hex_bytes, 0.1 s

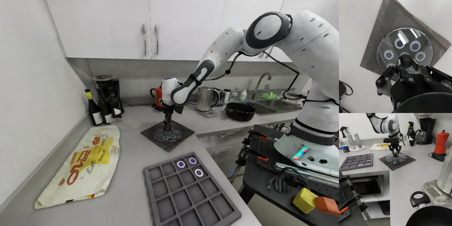R -1 442 641, 0 100 -1, -25 -1 -97, 43. Camera 498, 1 46 89, 100 -2 0

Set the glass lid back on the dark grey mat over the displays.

800800800800800800F8D
